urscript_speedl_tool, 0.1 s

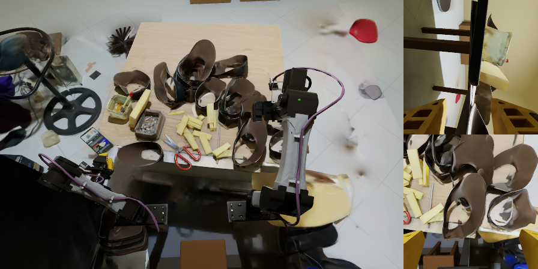R 231 665 429, -2 89 45, 100 2 2, 93. L -453 960 388, 13 15 98, -4 -99 15, 40. Camera 963, -2 88 47, 100 2 0

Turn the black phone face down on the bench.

speedl(in_tool([0.000, 0.000, 0.000, 0.00, 0.00, 0.00]), a=5) # right
rq_move(0) # right
speedl(in_tool([0.013, 0.012, 0.044, 0.01, 0.03, 0.02]), a=5) # left
rq_move(144) # left
